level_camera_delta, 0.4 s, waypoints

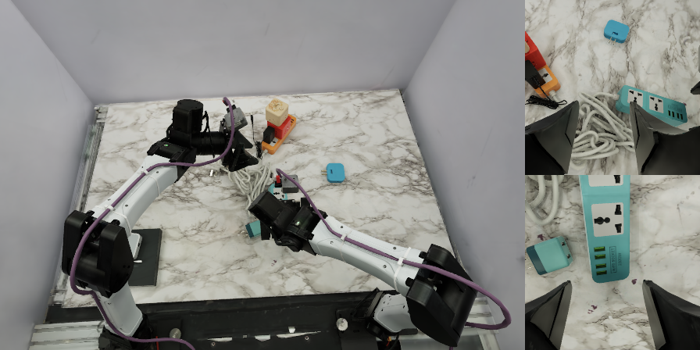R 46 804 255, -4 84 53, 100 0 7, 76. L -39 693 423, 91 34 23, 30 -16 -94, 52. Camera 889, -1 89 45, 100 1 0

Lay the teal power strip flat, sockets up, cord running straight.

R497497514508497501501 L487492493500502500501
